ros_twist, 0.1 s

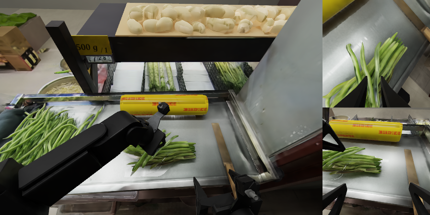R 438 -329 128, 87 14 -48, 16 -99 0, 99. L 560 -194 95, 16 -50 -85, -72 -65 24, 21. Camera 367 -176 523, 61 -5 -79, -4 -100 3

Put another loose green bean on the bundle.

right_twist: {linear: {x: 0.000, y: 0.000, z: 0.000}, angular: {x: 0.00, y: 0.00, z: 0.00}}
right_gripper: {position: 0.100}
left_twist: {linear: {x: 0.006, y: 0.130, z: 0.012}, angular: {x: 0.11, y: -0.03, z: 0.13}}
left_gripper: {position: 0.021}
